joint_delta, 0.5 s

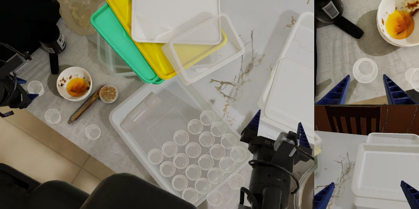R joints 9 -19 5 -134 -10 41 -81, 443 -220 165, 95 14 -28, 14 -99 -1, 103. L joints 27 43 33 -121 67 76 118, 242 437 64, 43 -16 -89, -34 -94 0, 55. Camera 147 -19 1065, 21 10 -97, 44 -90 0

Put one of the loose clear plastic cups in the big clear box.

L466491452538463475506499
